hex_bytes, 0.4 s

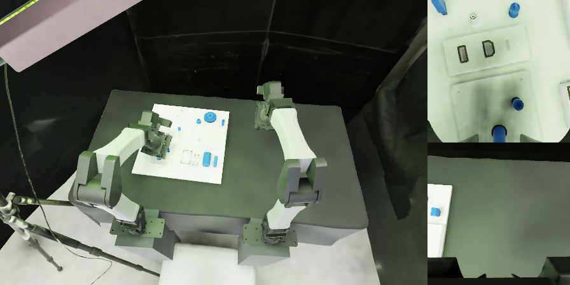R 203 781 537, 3 86 50, 100 0 -6, 32. L -233 895 470, 11 94 32, 95 0 -32, 54. Camera 932, 1 86 52, 100 -1 0

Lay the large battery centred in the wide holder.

8008008008008008009198CE7F769283B98081345E
